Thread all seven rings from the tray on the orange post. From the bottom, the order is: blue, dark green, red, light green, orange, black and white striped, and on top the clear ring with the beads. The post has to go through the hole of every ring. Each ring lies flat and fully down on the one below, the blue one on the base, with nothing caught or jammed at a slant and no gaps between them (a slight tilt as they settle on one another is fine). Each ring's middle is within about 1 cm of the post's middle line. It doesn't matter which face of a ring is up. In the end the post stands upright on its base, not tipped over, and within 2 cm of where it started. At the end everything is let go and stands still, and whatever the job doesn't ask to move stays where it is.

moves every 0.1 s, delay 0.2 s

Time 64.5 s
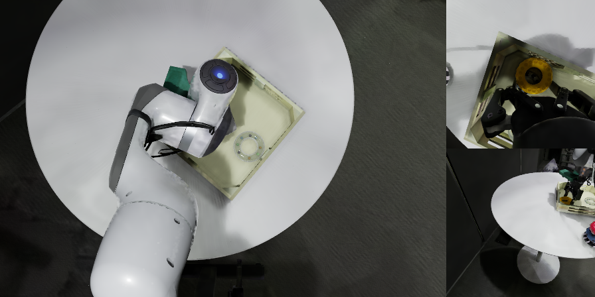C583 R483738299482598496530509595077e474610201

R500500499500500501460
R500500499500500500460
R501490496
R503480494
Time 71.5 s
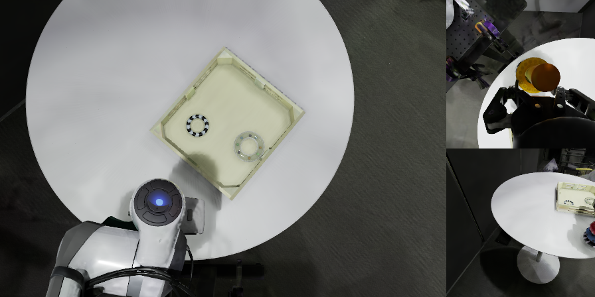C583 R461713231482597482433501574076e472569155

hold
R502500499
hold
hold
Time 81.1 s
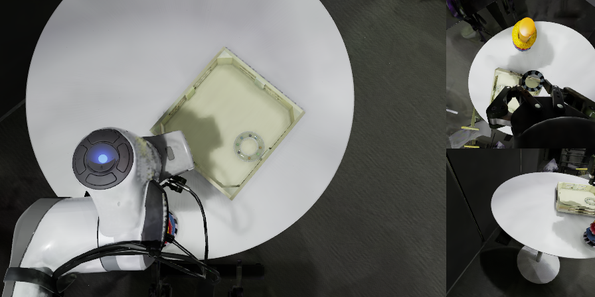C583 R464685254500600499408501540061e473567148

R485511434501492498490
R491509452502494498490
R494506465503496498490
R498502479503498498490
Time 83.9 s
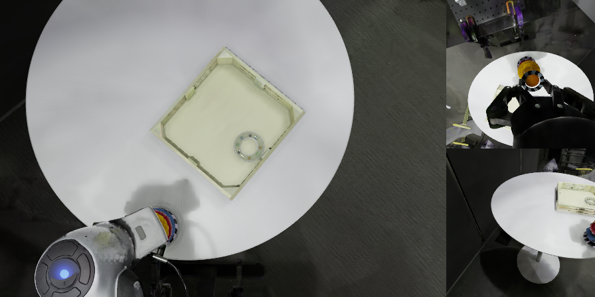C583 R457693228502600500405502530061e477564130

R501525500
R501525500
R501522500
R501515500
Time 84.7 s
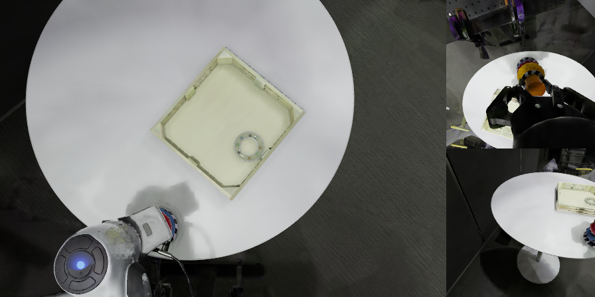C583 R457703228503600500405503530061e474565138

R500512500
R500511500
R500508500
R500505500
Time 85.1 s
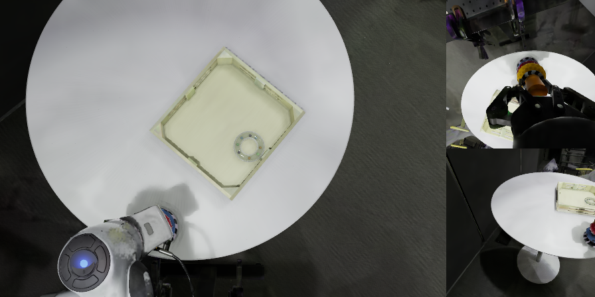C583 R457706228503600500405503530061e474565140

R500503500
hold
hold
hold
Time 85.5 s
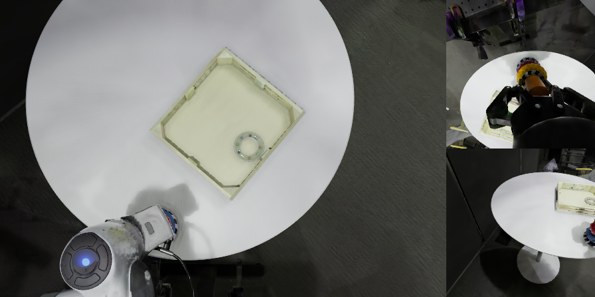C583 R457707228503600499405503530061e473565141

R500500500499500501527
R500500500499500501527
R503494510500499501527
R506488520500499500521
R515482536500498500512
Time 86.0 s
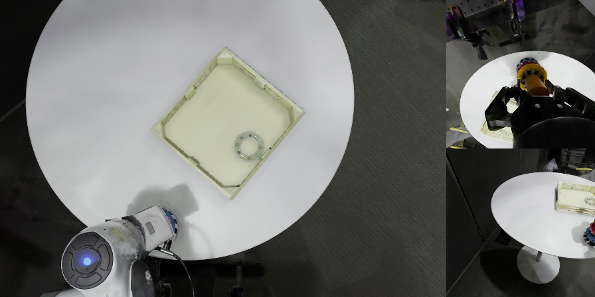C583 R457707228502600499405502530076e474565141

R522480548499497500500
R540494555497489500500
R553510559496482500500
R564526560495476499500
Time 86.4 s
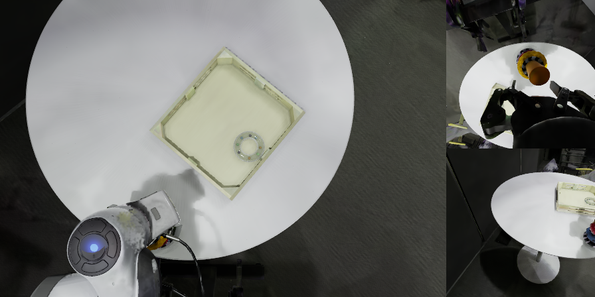C583 R465702242501600503403500523088e474567148

R567537560495473499500
R567541562496472499500
R565541565497471500500
R564540566498471500500
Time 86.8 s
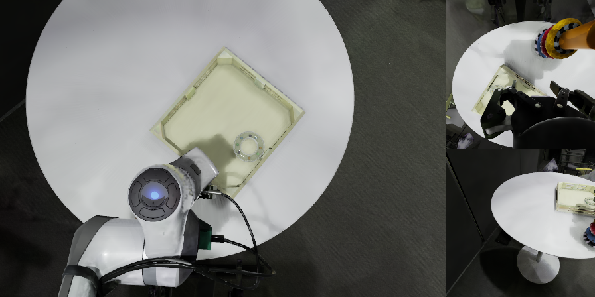C583 R483709255501600501400501501088e475572161

R562539567498472501500
R554535561498474501500
R547532556498477502500
R535526545497481503500
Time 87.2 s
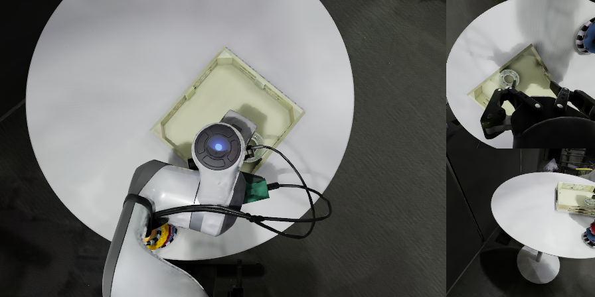C583 R504719272503600502404503473088e479583179

R526520538497485503500
R515513528497489503500
R507508521498492503500
R501504513498495503500
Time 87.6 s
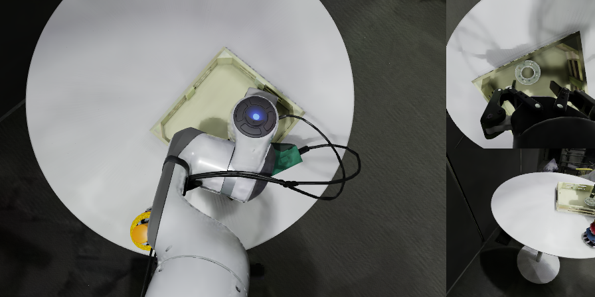C583 R516726283503600501410503457088e485593189

R497501507498497503500
R496500504498499503500
R495499502498499503500
R496499501498500503500
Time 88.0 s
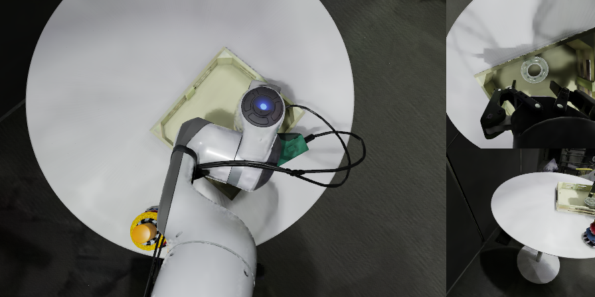C583 R517727286502600501412503453088e487596192

R496499501498500503500
R497500501
hold
hold
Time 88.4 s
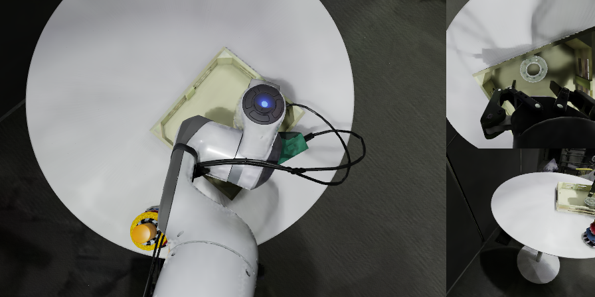C583 R516727286500600500412500453088e487596192

hold
hold
hold
hold
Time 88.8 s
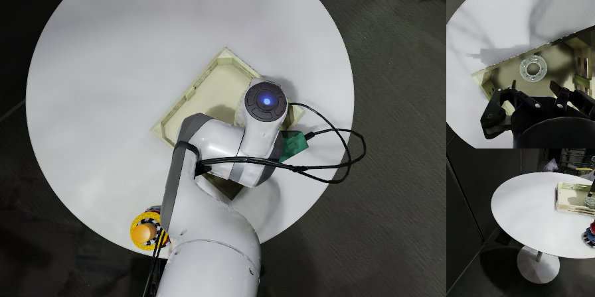C583 R516728286499600500412499453088e488597192

hold
R499509499499500499500
R497518499
R497518499
R497521501499500498500
R498521503
R498520504501500497500
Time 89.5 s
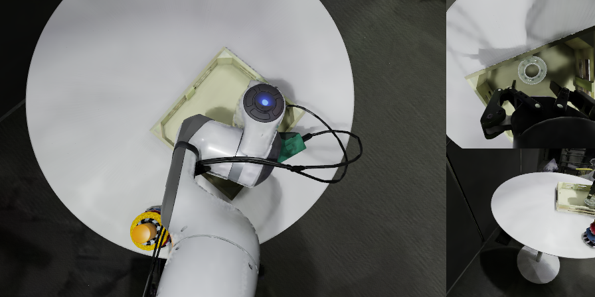C583 R515733285499600497412498453088e488599194

R499518505502500497500
R500515505502501496500
R501512506502501497500
R503509504502501497500
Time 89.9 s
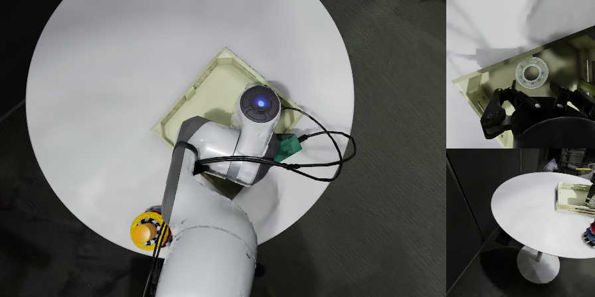C583 R514738284499600496412497452088e488602196

R505507502502501497500
R506505500503501497500
R507503498503501497500
R507502498503501497500
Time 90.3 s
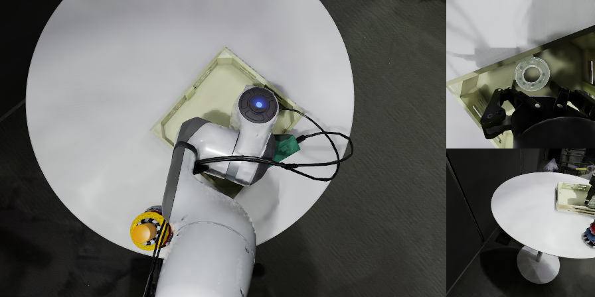C583 R514739284499600496412497452088e488603196

R506502497502501497500
R505501497502501497500
R505501497502501497500
R505501497502501497500
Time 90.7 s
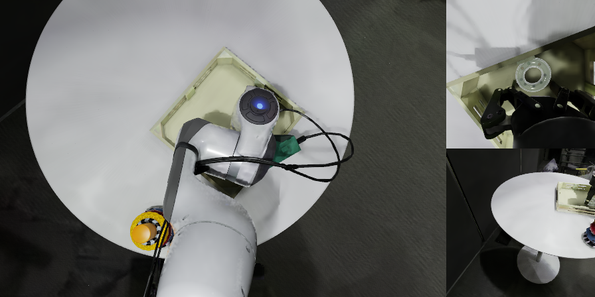C583 R515740284499600496412498452088e488603196

R505501497502501497500
R504500497502501497500
R502499497
R501497498
R499496498
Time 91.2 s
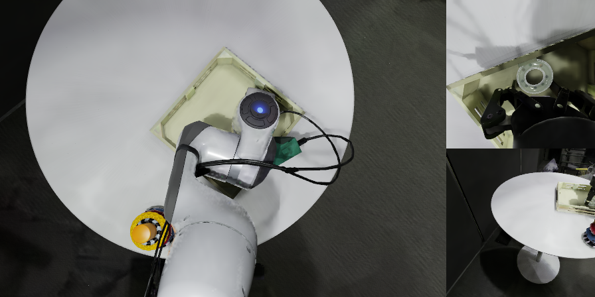C583 R516741284501600498412500453088e488603196

R499495499
R499496499
R500497499
hold
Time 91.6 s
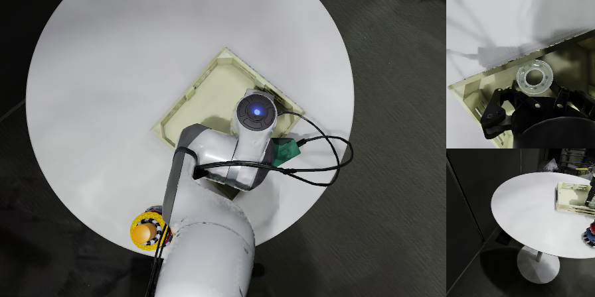C583 R516740284502600499412501453088e487602196

hold
hold
hold
hold
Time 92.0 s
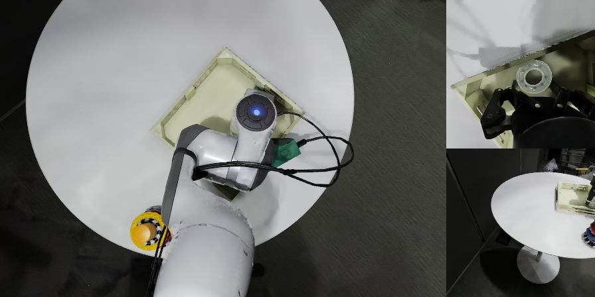C583 R516740283502600498412501453088e487602196

hold
R500501501499500501460
R500501501499500501460
R500501501499500501460
R500501501499500501460
R497491503499500501460
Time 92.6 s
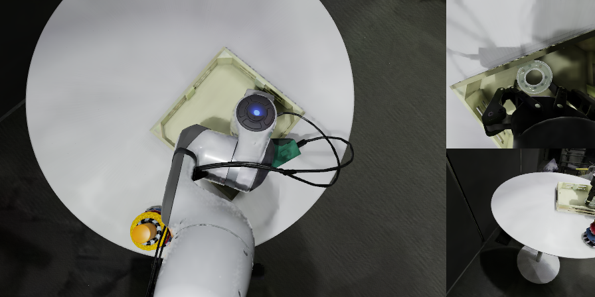C583 R516740283502600498412501453082e487602196

R495481504499500501460
R492466506500499500490
R488453507
R478442498499496500490
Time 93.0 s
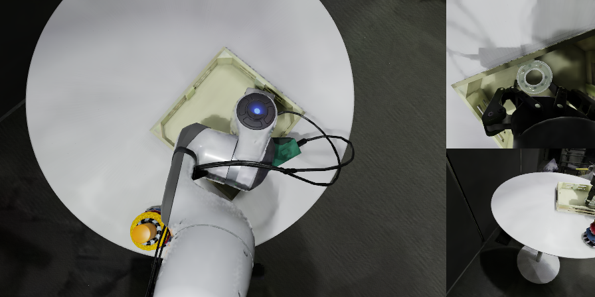C583 R515735285502600499412501453082e486599194

R470437487499493500490
R460436471499490500490
R453437456499488500490
R447440444499487501490
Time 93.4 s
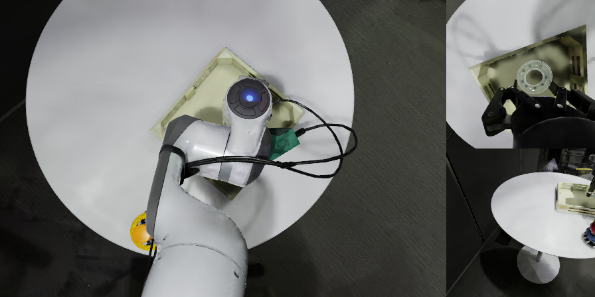C583 R509721285503600499414502448082e484591188

R445442437499486501490
R445445433499485501490
R446447431500485501490
R446448431500485500490
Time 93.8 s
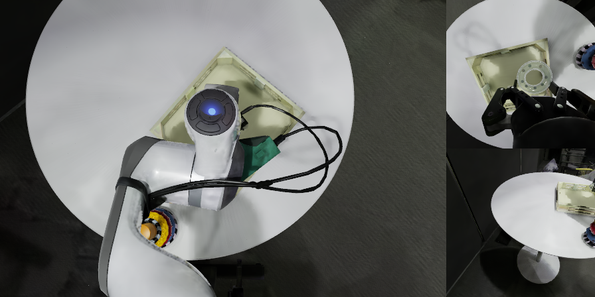C583 R492702271503600498422501437082e478577170

R447449431500484500490
R446452431500484500490
R445456432501484500490
R447472435501485500490
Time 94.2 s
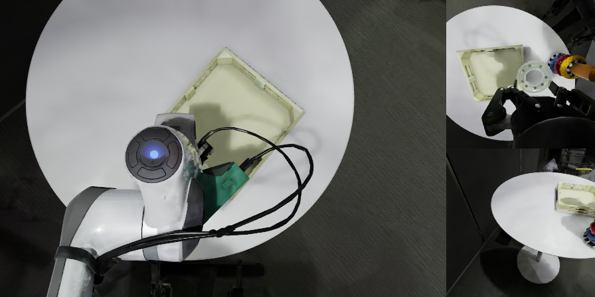C583 R475688253503600498431501427082e475568150

R448487437501486500490
R456504446501488500490
R463515455501490501490
R472517469501493501490
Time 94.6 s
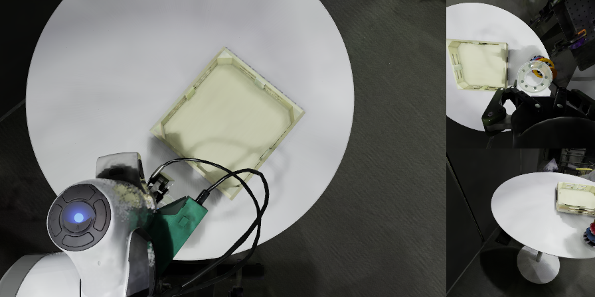C583 R460685236505600497443501418082e473565135

R478516481502496502490
R485509492503498502490
R490503498503499503490
R492499502503500503490
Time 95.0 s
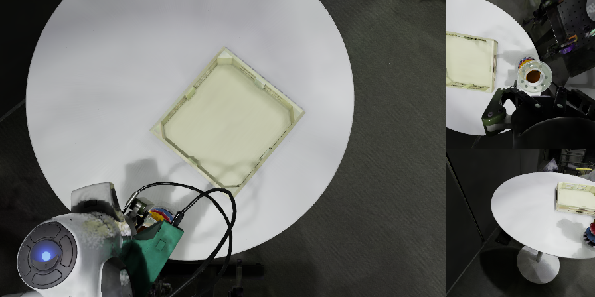C583 R455690229506600496447500415082e473564130

R493497503503500503490
R493497503503500503490
R493497503503500503490
R494498502503500502490
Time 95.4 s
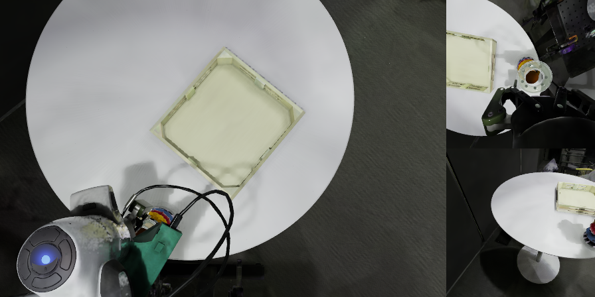C583 R455690229505600497447500415082e473564130

R495498500
R497499499
hold
hold
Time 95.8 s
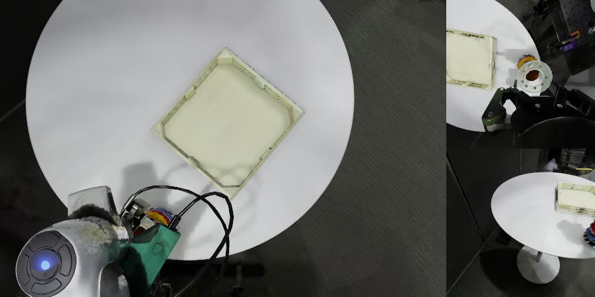C583 R453689229504600500447502415082e473564129

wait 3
R502505502
R503509503
R503513503
R503516504
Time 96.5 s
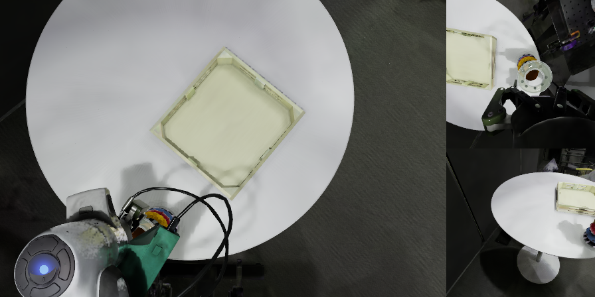C583 R453690229504600500447502415082e473564129

R503518504
R503519504
R504520504
R504520504
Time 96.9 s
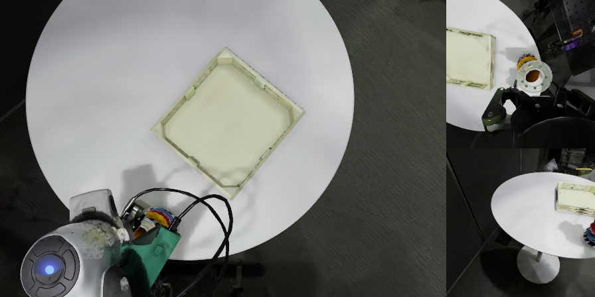C583 R453694229503600501447502415082e473564131

R504522504
R505523503
R505523503
R505519503
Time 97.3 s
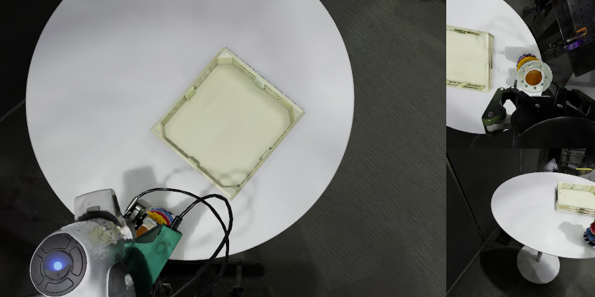C583 R453698229503600501447502415082e472565135

R505517504
R505515504
R506514504
R506514504
